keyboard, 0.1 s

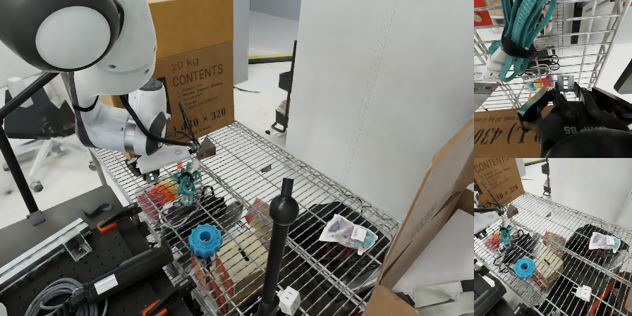R -271 605 709, -18 97 19, -81 -4 -58, 40. Camera 626, 0 61 80, 100 0 0

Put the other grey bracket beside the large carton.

> x40
